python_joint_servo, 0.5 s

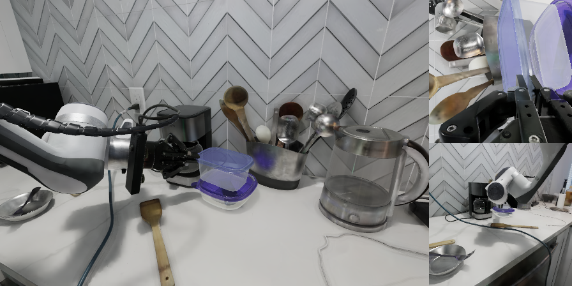R joints -15 6 19 -130 -119 131 51, 668 -77 146, 76 -60 -25, -20 16 -97, 9. Camera 242 -422 400, 78 51 -36, 53 -84 -3
arm.servo_j([-0.258, 0.111, 0.335, -2.265, -2.080, 2.287, 0.882])
arm.gripper.move(0.009)

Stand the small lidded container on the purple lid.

arm.servo_j([-0.252, 0.152, 0.335, -2.226, -2.098, 2.275, 0.882])
arm.gripper.move(0.000)
